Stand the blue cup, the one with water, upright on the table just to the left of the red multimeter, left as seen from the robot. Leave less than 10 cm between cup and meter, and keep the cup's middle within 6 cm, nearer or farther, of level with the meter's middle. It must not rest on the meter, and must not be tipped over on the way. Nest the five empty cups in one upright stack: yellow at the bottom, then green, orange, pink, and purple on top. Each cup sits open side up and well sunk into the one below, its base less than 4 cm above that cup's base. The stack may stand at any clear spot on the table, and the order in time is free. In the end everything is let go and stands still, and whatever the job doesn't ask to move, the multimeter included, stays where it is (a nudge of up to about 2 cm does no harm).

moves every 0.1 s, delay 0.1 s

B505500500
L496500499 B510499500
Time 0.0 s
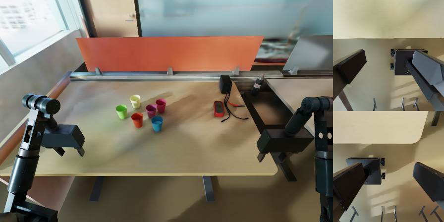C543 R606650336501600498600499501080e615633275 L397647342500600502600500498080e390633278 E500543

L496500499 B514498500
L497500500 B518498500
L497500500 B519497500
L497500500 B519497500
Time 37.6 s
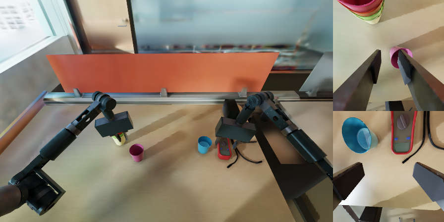C542 R572668367487599503597513481080e626614294 L445669376513599507596486525028e395621301 E500543

L519513482497496500500e515511490
L509506492e510506494
L503502497
hold
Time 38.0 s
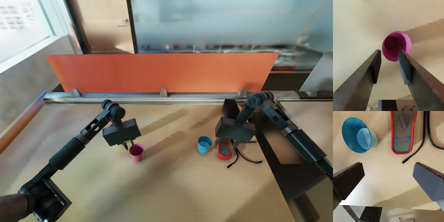C542 R572668367487599503597513481080e626614294 L453673369513599504594486531028e400625297 E500543

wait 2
L497510500
L494520501
L494524500
L496524499
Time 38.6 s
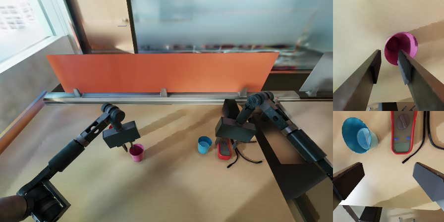C542 R572668367487599503597513481080e626614294 L451678370513599504594486531028e399626295 E500543

L498520499500500500492
L499515499499500500492
L499508499499500500477
L500503500500500500478
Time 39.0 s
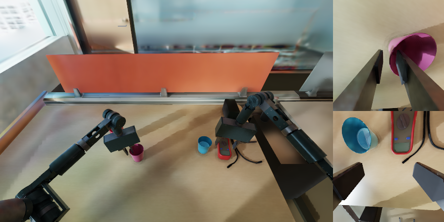C542 R572668367487599503597513481080e626614294 L450686369513599503594487532004e399628294 E500543

hold
hold
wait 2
L499486500
L499472500500499500497
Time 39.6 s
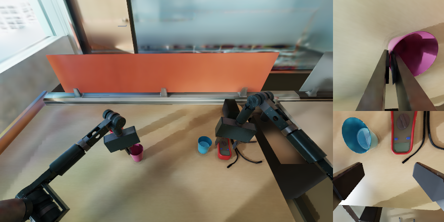C542 R572668367487599503597513481080e626614294 L450686369513599503594487531003e399627294 E500543

L494456506500497500497
L488442512501495500497
L481439521501495499497
L475441526501495499497
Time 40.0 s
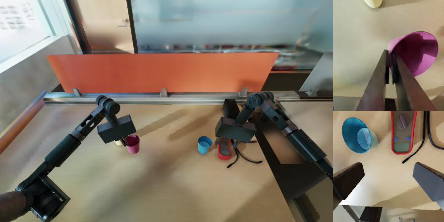C542 R572668367487599503597513481080e626614294 L446666372513599504592487536003e398622299 E500543

L470449530501495500497
L466456533501495500497
L463472536501495500497
L462487536500495500497
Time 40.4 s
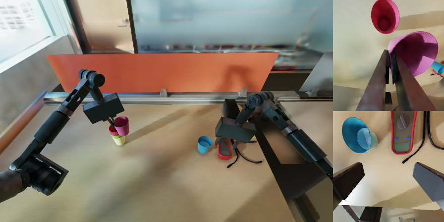C542 R572668367487599503597513481080e626614294 L433646386512599505589487543003e395610309 E500543

L469495528500496500497
L477499522501497500497
L488501511
L497500502
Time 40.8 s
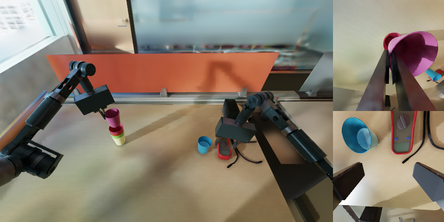C542 R572668366487599503597513481080e626614294 L420645397512599506587487548003e391601314 E500543

hold
hold
L500514498
L499528496
L499538497
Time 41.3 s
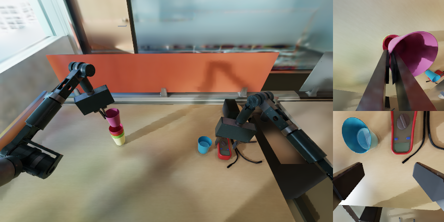C542 R572668366487599503597513481080e626614294 L421648397513599507587486548003e391602313 E500543

L500543498
L499532498
L499521499
L500511499499500500525
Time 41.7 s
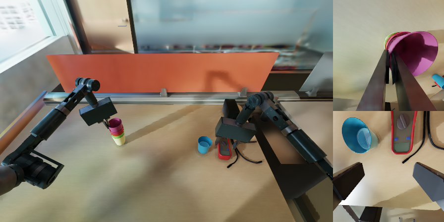C542 R572668367487599503597513481080e626614294 L420664396513599506587486548003e391608310 E500543

L501503499499500500525
L500501500500500500510
hold
hold
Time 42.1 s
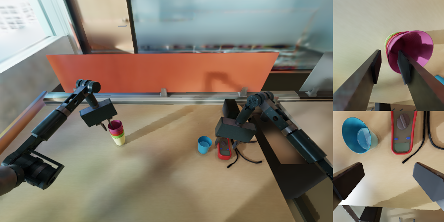C542 R572668367487599503597513481080e626614294 L420665396513599505587486548027e391608310 E500543

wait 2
L500488499
L500477499
L498472488500500500540
L495470476500500500540
L492474465501500500530
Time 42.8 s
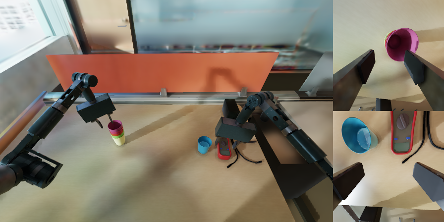C542 R572668366487599503597513481080e626614294 L420655393512599506587486547058e389609309 E500543

L490481453500500500512
L493487462
L495492475
L497496488
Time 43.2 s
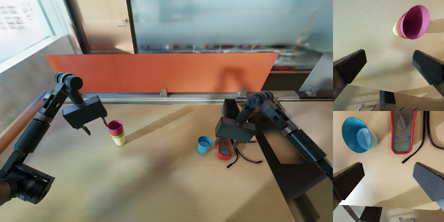C542 R572668367487599503597513481080e626614294 L416647376512599506587486547079e384616302 E500543

L499500498
hold
hold
hold
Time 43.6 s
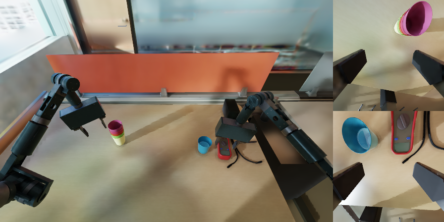C542 R572668367487599503597513481080e626614294 L416646374512599506587486547079e383618301 E500543

hold
hold
hold
hold
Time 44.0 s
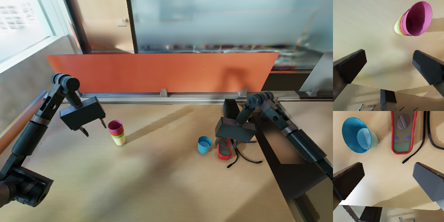C542 R572668367487599503597513481080e626614294 L416646374512599506587486547079e383618301 E500543

hold
hold
hold
hold
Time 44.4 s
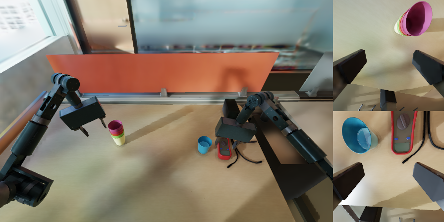C542 R572668367487599503597513481080e626614294 L416646375512599506587486547079e383618301 E500543

hold
hold
hold
hold
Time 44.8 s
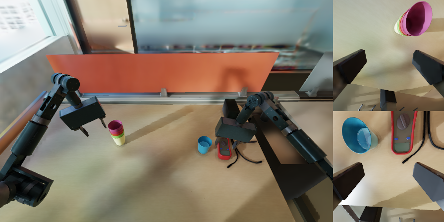C542 R572668367487599503597513481080e626614294 L416646375512599506587486547079e383618301 E500543

done
